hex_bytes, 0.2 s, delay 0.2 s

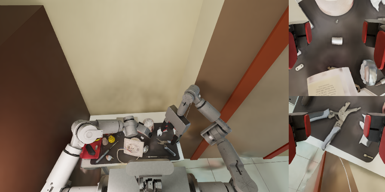R 204 1103 563, -12 99 -1, -52 -5 85, 106. L 8 1176 631, 20 93 31, 85 -1 -53, 106. Camera 1259, 1 75 66, 100 -1 0

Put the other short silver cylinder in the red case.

8008008008008008000007CF7EE842800800800000
